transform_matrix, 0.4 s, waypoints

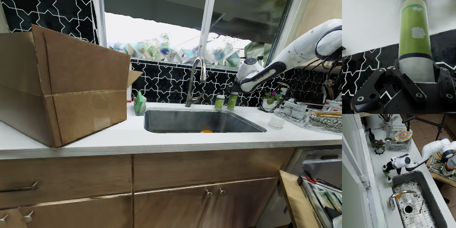R 665 508 390, 70 18 -69, -26 97 -2, 61. Camera -515 418 510, 81 49 -33, 54 -83 10
matrix: -0.665 -0.260 0.700 0.665 -0.191 0.965 0.177 0.508 -0.722 -0.015 -0.692 0.390; gripper: 0.061

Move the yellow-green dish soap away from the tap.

matrix: -0.648 -0.268 0.713 0.673 -0.186 0.963 0.193 0.514 -0.739 -0.007 -0.674 0.390; gripper: 0.040
